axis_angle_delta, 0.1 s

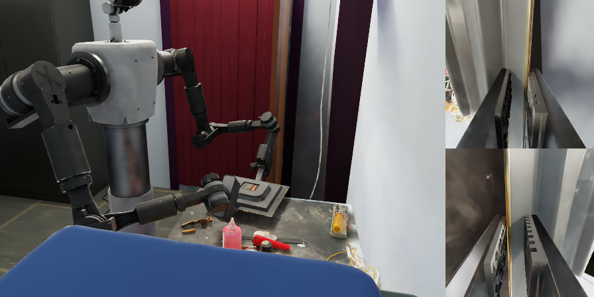R 449 -5 44, 4 72 -69, 5 69 72, 11. L 471 253 41, -3 -81 -59, 3 59 -81, 11. Camera 799 -1082 685, -32 88 -34, 94 35 0

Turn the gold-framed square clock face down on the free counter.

right position: -0.1 0.1 -0.3; rotation: 0.47 -0.70 0.54 0.3; gripper: 0.0
left position: -0.1 0.1 -0.4; rotation: 0.10 0.95 -0.31 0.3; gripper: 0.0
